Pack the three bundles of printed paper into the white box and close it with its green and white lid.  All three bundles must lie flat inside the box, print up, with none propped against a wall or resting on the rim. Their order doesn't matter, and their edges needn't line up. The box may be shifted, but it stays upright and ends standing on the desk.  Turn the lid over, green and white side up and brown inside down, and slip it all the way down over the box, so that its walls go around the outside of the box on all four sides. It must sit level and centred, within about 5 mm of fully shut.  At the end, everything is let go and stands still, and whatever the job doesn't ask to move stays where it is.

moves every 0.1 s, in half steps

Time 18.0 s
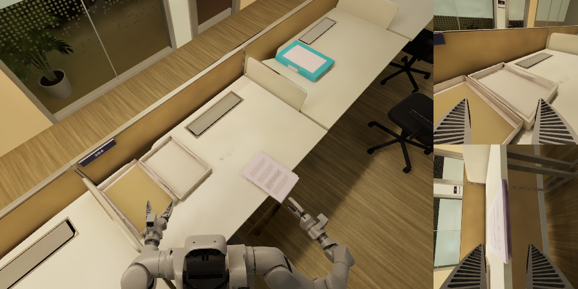C558 R599857368452526584514597478078e593785255 L418816357497540591600499503119e422757196

R512516501504506510500
R508500510
R500494508
R500498504
R500498504
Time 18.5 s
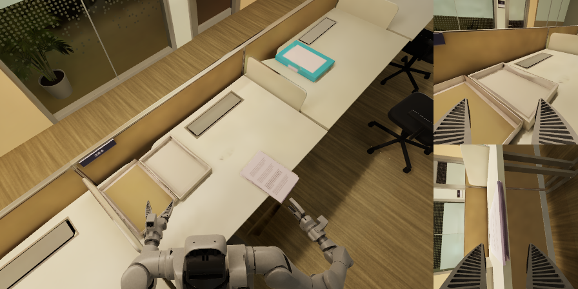C558 R600858368453523585511597479078e592788259 L418816357497540591600499503119e422757196

hold
hold
R489504524502500500491
R476508545504500502491
R469510557504500502495
R471508563506500502500
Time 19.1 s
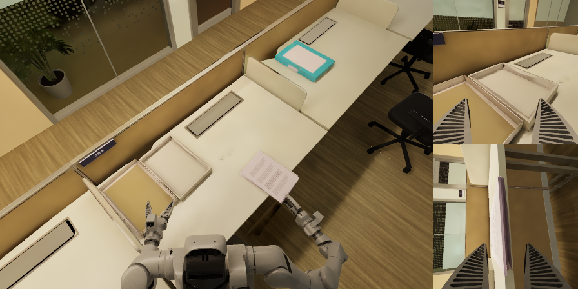C558 R595860376452521585509598481069e589791264 L418816357497540591600499503119e422757196

R471508563506500502500
R473504565508502502500
R482496545508502502460
R491490526508500504460
R498482510510500504460
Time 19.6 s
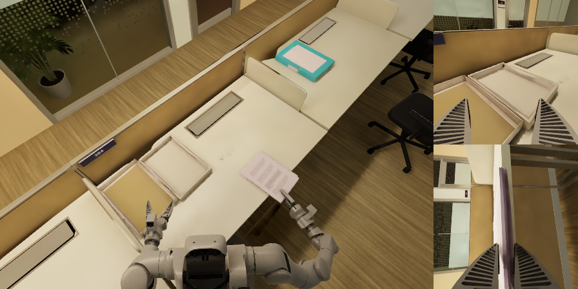C558 R589860386452514587506599487025e586795273 L418816357497540591600499503119e422757196

R504474508510500504474
R502476502510500504477
R502476500510500504478
R504478504508502502479
R504486506504502500479
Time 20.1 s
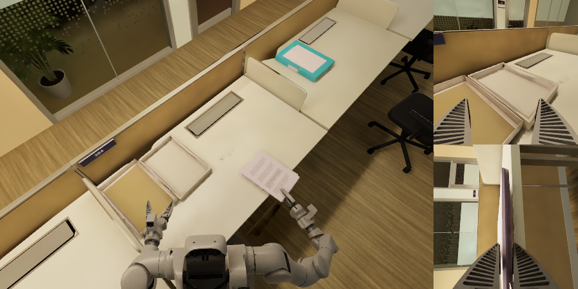C558 R589856386451508587503600493022e585796274 L418816357497540591600499503119e422757196

R496468506506502502490
R490448508508500504490
R480432505508500506490
R476426503508500506490
R474440497506498504490
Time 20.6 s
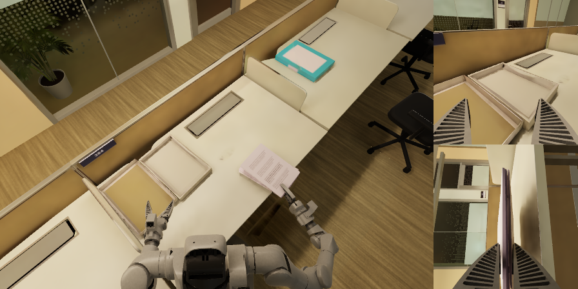C558 R586843389452502588501600498022e586794266 L418816357497540591600499503119e422757196

R480458497504498504490
R492474498e493504488
R498486498e492506496
R496494500
R498490504
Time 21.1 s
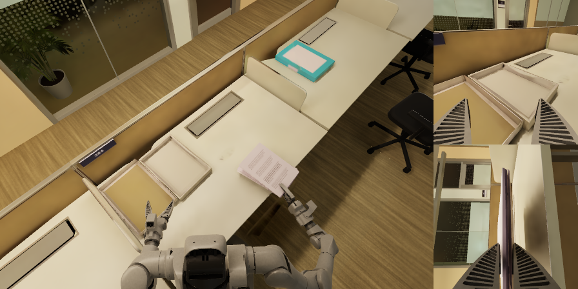C558 R585840388451501587500600499022e585794263 L418816357497540591600499503119e422757196

R500490504
R500490504
R500492502
R500492500
R500494500
hold
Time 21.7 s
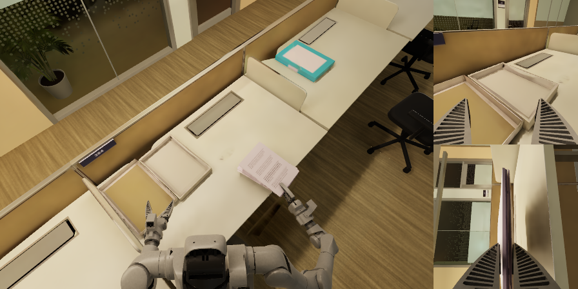C558 R584839389451500587500600500022e585795263 L418816357497540591600499503119e422757196

hold
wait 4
R473498511
R447496522
R414492536500502498490
R392488545
